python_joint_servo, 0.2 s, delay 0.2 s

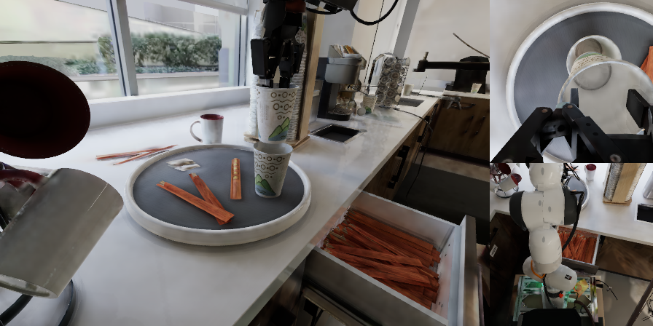R joints -21 7 22 -101 -4 109 16, 602 -6 449, 2 -2 -100, 24 97 -2, 54. Camera 430 458 515, 41 -81 -41, -88 -46 4
arm.servo_j([-0.367, 0.117, 0.387, -1.762, -0.075, 1.901, 0.278])
arm.gripper.move(0.054)

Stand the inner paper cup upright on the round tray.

arm.servo_j([-0.366, 0.105, 0.383, -1.757, -0.039, 1.863, 0.247])
arm.gripper.move(0.055)
